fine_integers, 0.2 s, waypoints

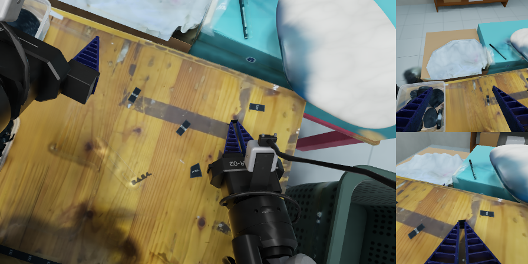R 425 -77 30, 83 31 -47, 35 -94 0, 11. L 432 216 237, 79 -13 -60, -15 -99 1, 103. Camera 281 89 704, 17 -15 -97, 28 -94 19
42549,-7678,3015,-25011,-4493,-15076,1074,43209,21613,23747,27365,-1978,13656,10340

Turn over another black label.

42068,-8333,2569,-25064,-4444,-15117,992,43209,21613,23747,27364,-1978,13656,10340
